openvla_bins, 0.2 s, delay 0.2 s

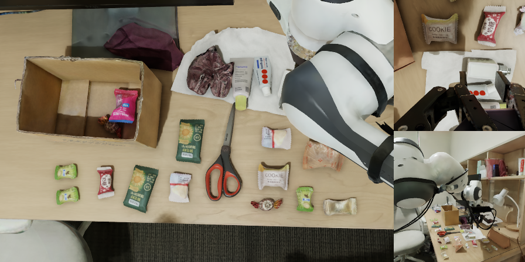R 198 -120 779, 14 14 98, -20 97 -11, 41. Camera 868, -15 -17 -97

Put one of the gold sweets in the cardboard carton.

148 126 132 124 126 108 121
